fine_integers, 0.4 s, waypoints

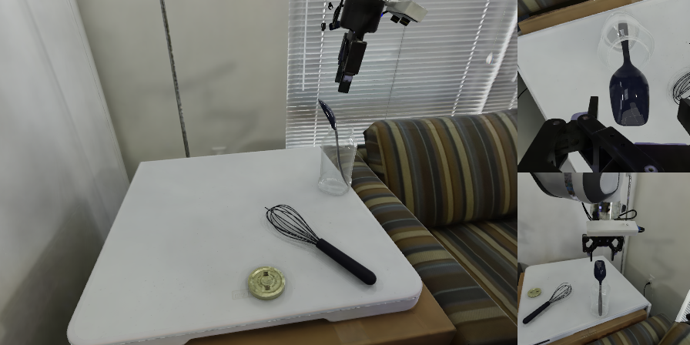R 699 -113 268, 13 9 -99, -65 76 -2, 77. Camera 323 462 433, 66 -57 -50, -67 -75 -3
69903,-11334,26784,-10320,27979,593,7691

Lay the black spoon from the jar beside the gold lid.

71641,-9853,18517,-10928,27607,1322,7621
